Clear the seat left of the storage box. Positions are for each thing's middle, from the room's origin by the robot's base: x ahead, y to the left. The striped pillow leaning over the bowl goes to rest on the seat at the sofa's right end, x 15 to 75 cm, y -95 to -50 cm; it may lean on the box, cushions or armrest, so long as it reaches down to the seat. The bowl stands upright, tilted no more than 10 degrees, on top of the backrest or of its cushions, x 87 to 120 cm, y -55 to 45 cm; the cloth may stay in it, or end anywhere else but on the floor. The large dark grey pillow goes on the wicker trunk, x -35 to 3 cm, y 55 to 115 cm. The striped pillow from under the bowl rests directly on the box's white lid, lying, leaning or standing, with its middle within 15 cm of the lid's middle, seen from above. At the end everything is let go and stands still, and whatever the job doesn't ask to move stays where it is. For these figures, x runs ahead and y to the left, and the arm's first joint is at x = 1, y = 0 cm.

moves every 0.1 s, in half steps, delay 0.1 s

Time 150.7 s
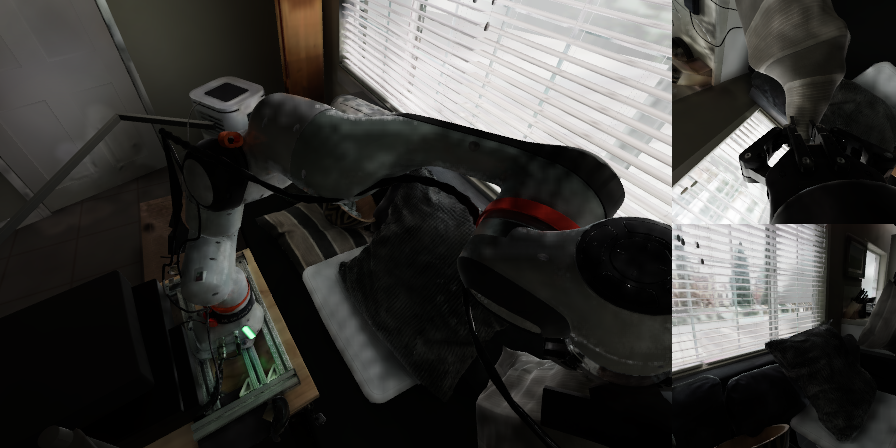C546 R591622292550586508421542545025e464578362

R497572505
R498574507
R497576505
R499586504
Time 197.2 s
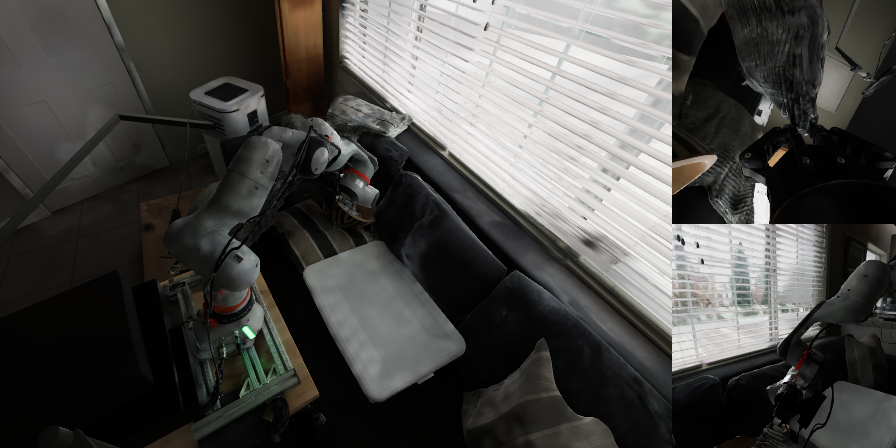C546 R466712537421503561473408470024e468620435

R504496501
R505496503
R505494503
R505494505
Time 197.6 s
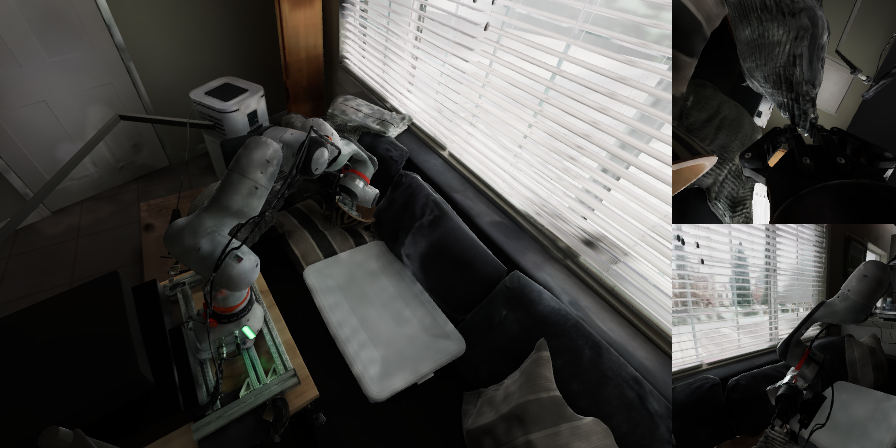C546 R466712537420504560473409470024e468620435

R505496505
R505496505
R505496505
R505496505
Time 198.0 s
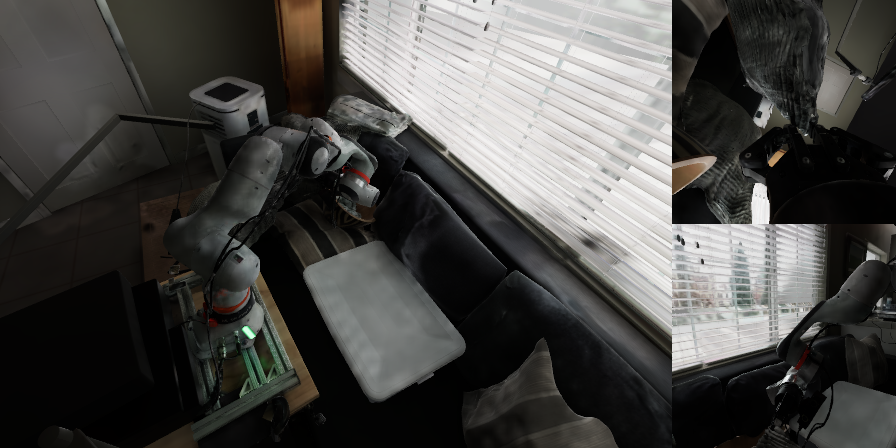C546 R466712537420504560472409470024e468620435

R505496505
R505498503
R504500501
R502500501
hold
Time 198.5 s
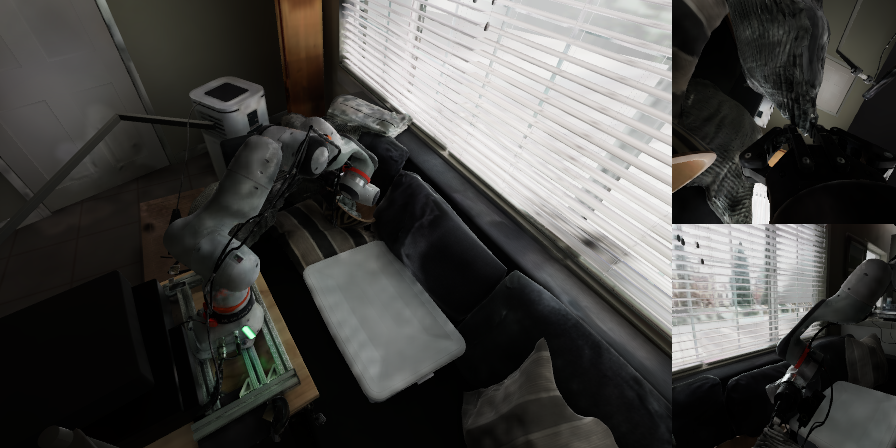C546 R466711537420505560472409471024e468620435

hold
R480518487499498504490
R458536476500498506490
R438554463498496509490
R436552464498496509490
R429562460499492511490
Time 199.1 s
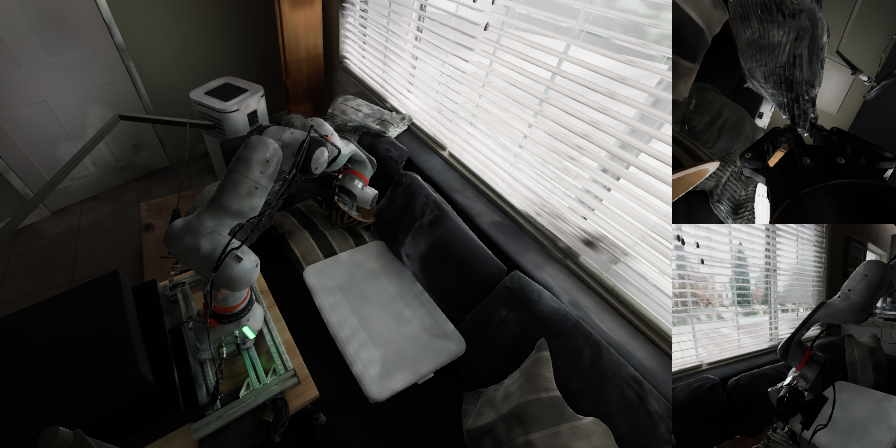C546 R462715535420504560474408472024e468620435

R426566458501490510490
R421572454499490511490
R430562459501490510490
R429564455501488510490
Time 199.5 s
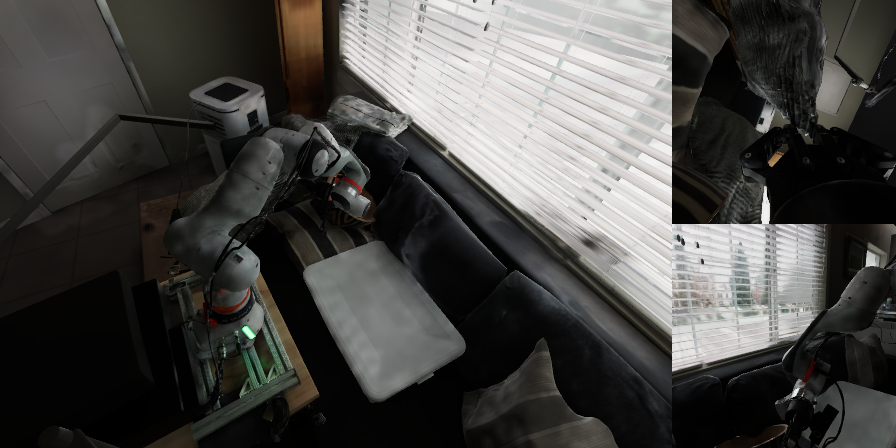C546 R454723530419502559478406473024e468623436

R426566452501486510490
R421570447501484512490
R431558453503486512490
R424556453505486511490
